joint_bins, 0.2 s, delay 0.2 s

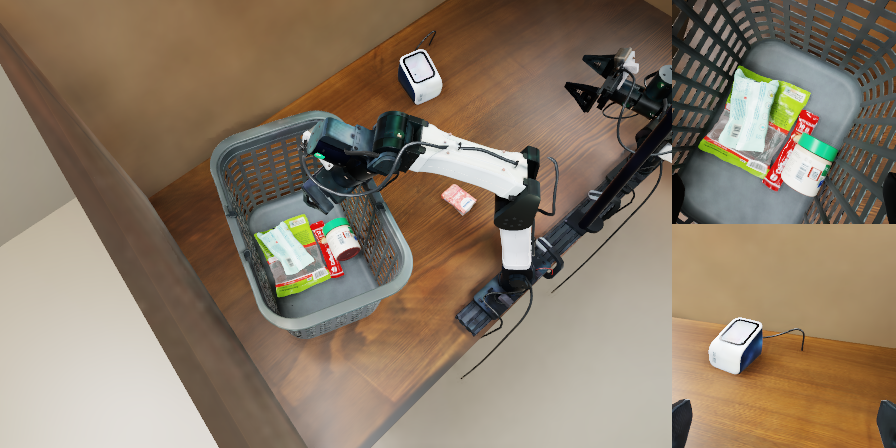R joints 1 0 0 0 -13 -2, 241 -209 202, 97 23 -1, 23 -97 4, 101. L joints 40 108 124 -78 11 29, 351 509 308, 48 15 -86, 16 -98 -8, 99. Camera -71 844 1190, 35 -30 -89, -65 -76 0

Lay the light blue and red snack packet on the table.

128 128 128 128 128 128 255 135 157 146 118 133 142 253
